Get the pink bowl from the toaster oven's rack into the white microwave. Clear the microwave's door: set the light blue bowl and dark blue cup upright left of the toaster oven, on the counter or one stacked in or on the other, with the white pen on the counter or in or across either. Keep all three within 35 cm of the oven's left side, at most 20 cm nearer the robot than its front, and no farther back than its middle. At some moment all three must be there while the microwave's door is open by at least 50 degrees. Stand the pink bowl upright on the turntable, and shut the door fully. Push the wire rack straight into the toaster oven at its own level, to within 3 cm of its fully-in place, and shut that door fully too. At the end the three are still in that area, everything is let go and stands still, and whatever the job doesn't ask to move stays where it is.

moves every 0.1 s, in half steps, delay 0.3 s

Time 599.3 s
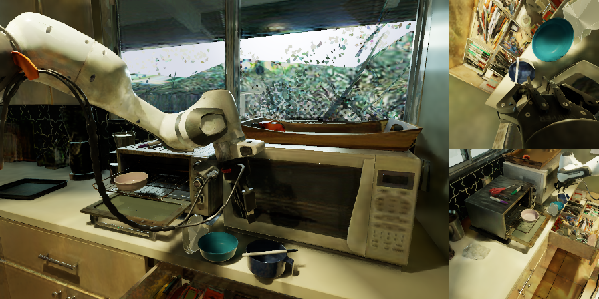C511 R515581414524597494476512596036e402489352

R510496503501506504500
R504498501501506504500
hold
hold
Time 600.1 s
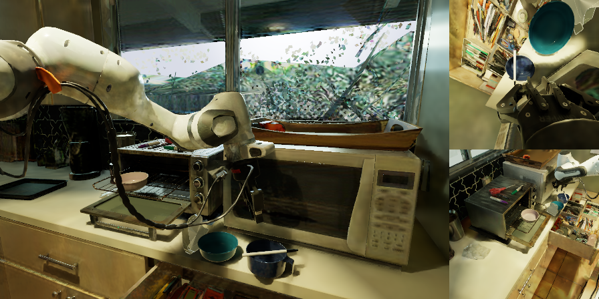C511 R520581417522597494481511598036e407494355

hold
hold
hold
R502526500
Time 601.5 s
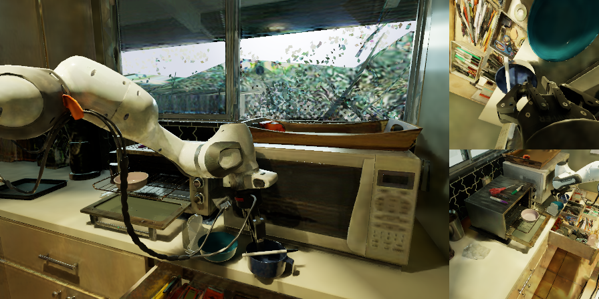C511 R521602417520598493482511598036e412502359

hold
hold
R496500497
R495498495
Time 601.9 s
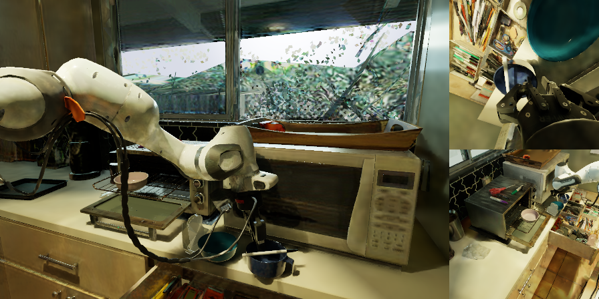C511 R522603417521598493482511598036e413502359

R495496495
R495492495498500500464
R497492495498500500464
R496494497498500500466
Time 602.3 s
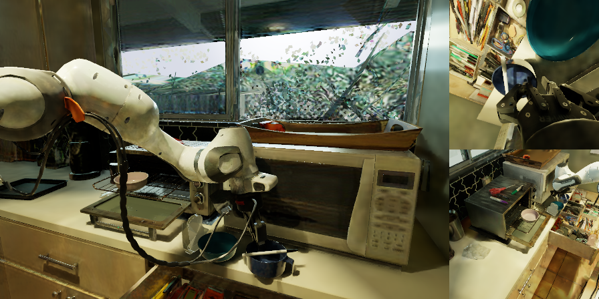C511 R522604418522597494481510598036e413502359

R498498498498500500476
R498500500498500500486
R498502500500500500495
hold
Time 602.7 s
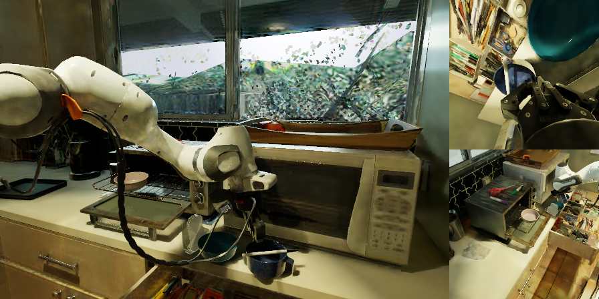C511 R522603417522597494481510598010e412501359

hold
hold
hold
hold
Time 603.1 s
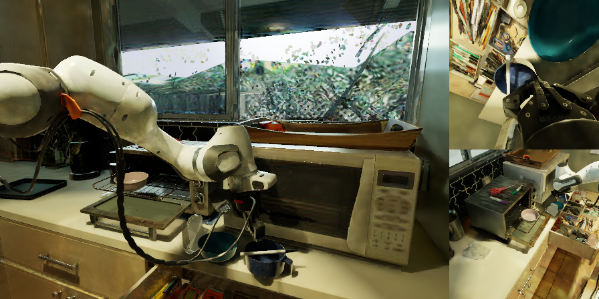C511 R522603417522597494481510598004e412501359

hold
R500478502
R500454502
R500432502
R498416500
R498424500
R498440500
R500464502
R502482502
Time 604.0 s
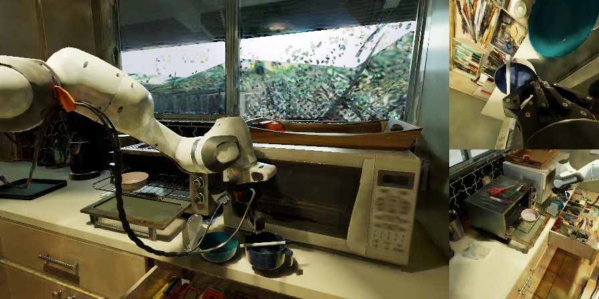C511 R522595417523597495482510598004e410498358

R504492503
R504496503
R505494505
R505494505
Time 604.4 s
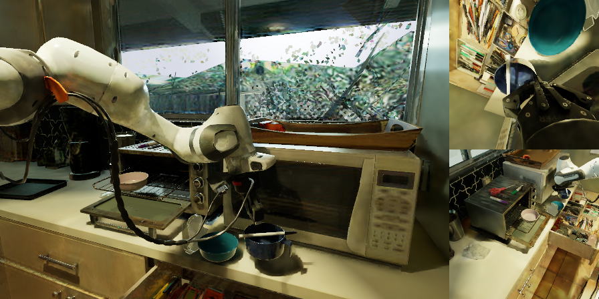C511 R521590417524597495482510598004e409496356

R507496507
R507500505
R505504505
R506508503
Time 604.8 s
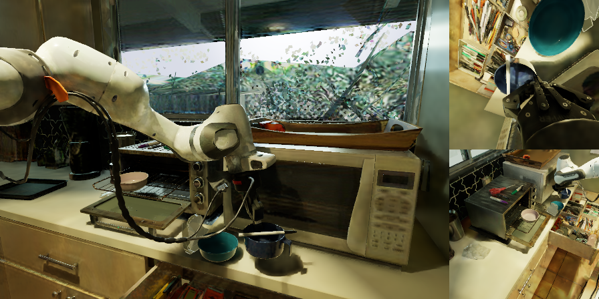C511 R521589416523597494482510598004e409496356

R504506503
R502504500
hold
hold
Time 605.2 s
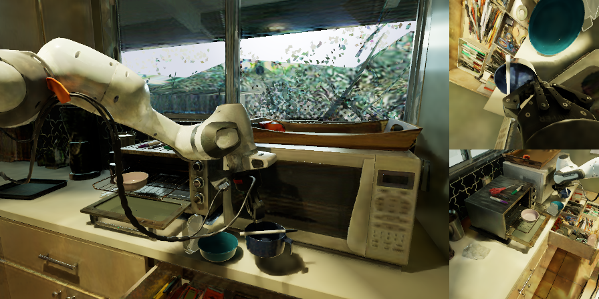C511 R522589417523597494481511598004e409497357

hold
hold
hold
R487478506500498500496
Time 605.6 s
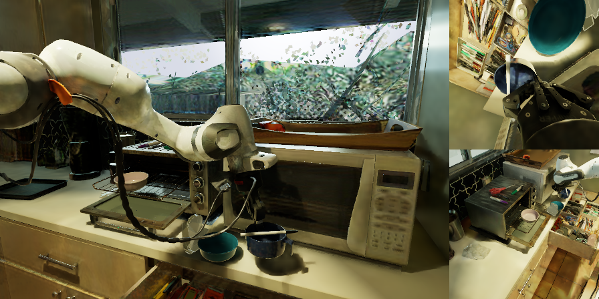C511 R522589417523597494481511598004e409497357

R476456513
R455424520500494500496
R438396523498494502496
R413370530498492502496
R396356534498490500496
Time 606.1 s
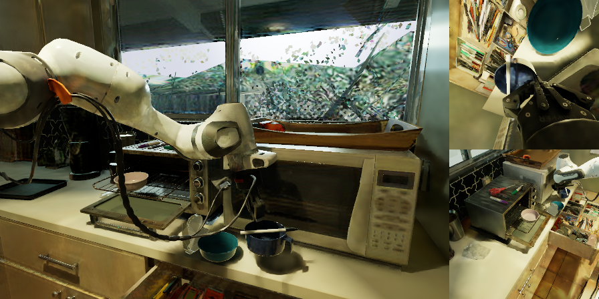C511 R521587418523597495481510598004e409496357

R373360540498488500496
R357370540496488497496
R341398540496488497496
R331420538494490497496
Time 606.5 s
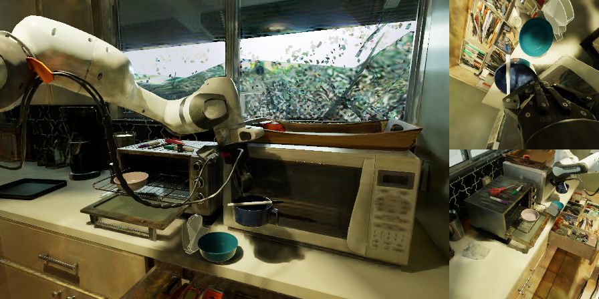C511 R511569425522598497476509597004e402490355

R325448537494494497496
R323468537495494495496
R321488537495496495496
R323500535495496493496
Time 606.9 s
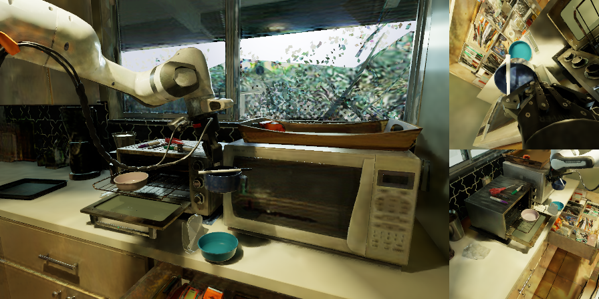C511 R489552436521598500467507594004e390482351

R323506535495496493496
R327506534495496493496
R329504534497496493496
R333502535497496492496
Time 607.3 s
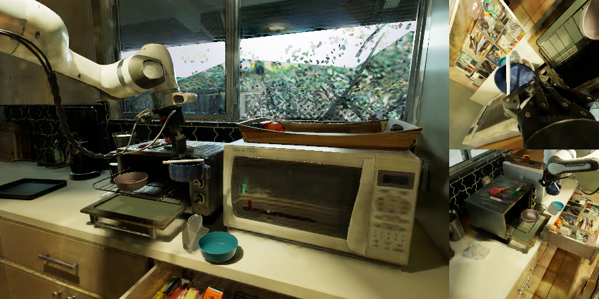C511 R461548447520598500462508592004e380477348

R337500537497496492496
R339500537497498492496
R340500542499498492496
R344500546499498492496
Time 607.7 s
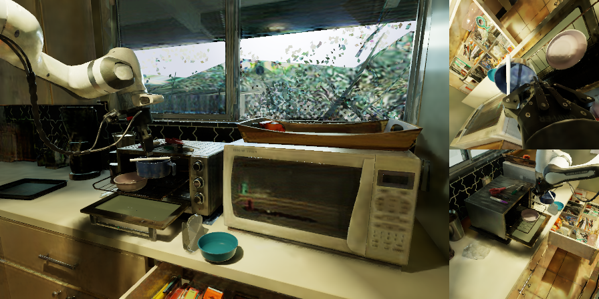C511 R434549457519598501456508590004e373475346

R347500551499498492496
R350500557499498492496
R353500570499498492496
R355502580499498492496
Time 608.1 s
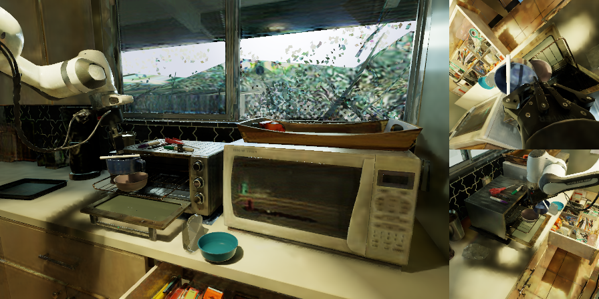C511 R407549466519598501452508587004e368474348

R358504591499496494496
R359504597499496494496
R366506604501496494496
R371506607501496494496
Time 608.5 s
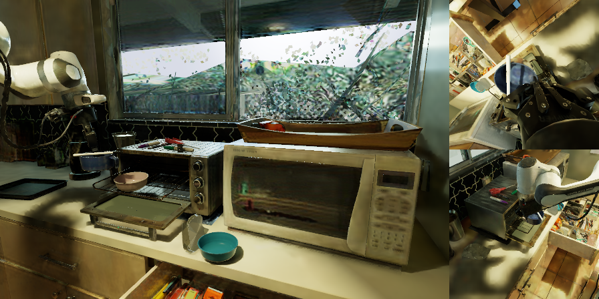C511 R381548474520598502448509585004e365476353

R392512604501496494496
R409518600501498496496
R434544596501498496496
R448568592501498496496
